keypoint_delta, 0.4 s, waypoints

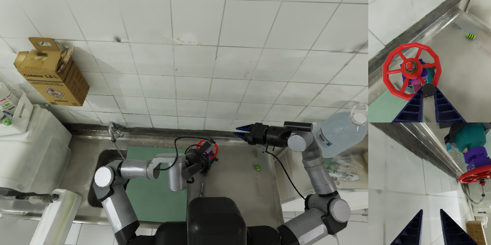R 243 878 434, -69 61 39, -56 -11 -82, 28. L 94 918 317, 49 73 47, 68 1 -73, 17. Camera 1170, -1 88 48, 100 1 0

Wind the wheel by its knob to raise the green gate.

R499501500503500503498499495 L507500499495500507503500497
